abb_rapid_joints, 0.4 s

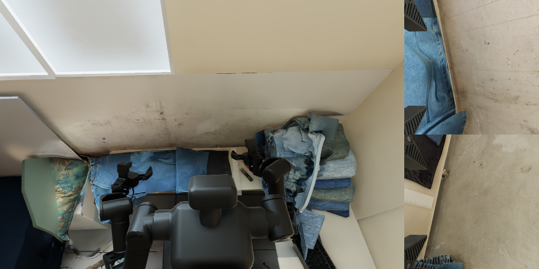R joints 0 -19 -12 -141 -56 89 -25, 459 -226 129, 71 16 -69, 23 -97 0, 99. L joints 28 16 37 -149 15 63 -36, 381 344 141, 80 -21 -57, -26 -97 1, 108. Camera -134 41 1251, 53 -3 -84, -4 -100 1
T_ROB_R: MoveAbsJ [-0.4,-19.3,-11.7,-141.3,-56.1,89.0,-25.0], vmax, fine, tool0;
T_ROB_R: g_MoveTo 98.5;
T_ROB_L: MoveAbsJ [28.3,16.3,37.3,-148.9,14.9,62.7,-36.3], vmax, fine, tool0;
T_ROB_L: g_MoveTo 107.8;

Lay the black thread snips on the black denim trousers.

T_ROB_R: MoveAbsJ [-11.3,-42.1,-0.4,-122.2,-110.4,87.1,-62.6], vmax, fine, tool0;
T_ROB_R: g_MoveTo 73.7;
